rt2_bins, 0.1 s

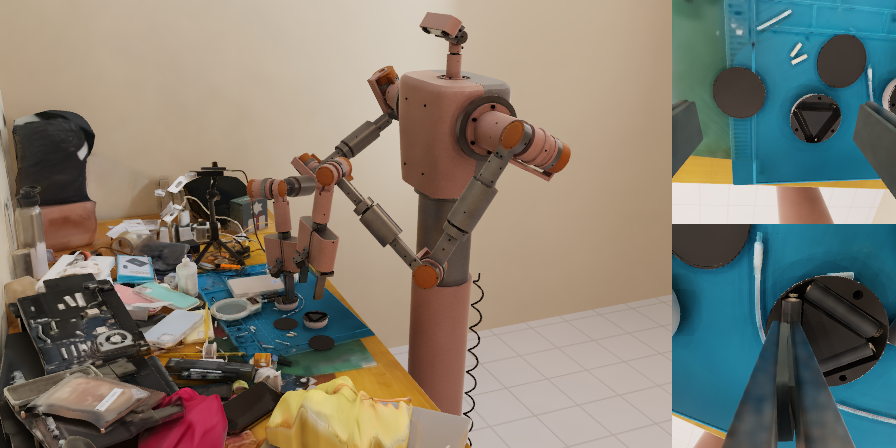R 469 6 48, -3 15 -99, 41 -90 -15, 0. L 465 178 144, 12 -9 -99, 13 -99 10, 78. Camera 947 1674 881, -32 -88 -34, -94 34 0

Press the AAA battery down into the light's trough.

0 129 127 127 129 130 128 255 128 128 128 128 128 128 0
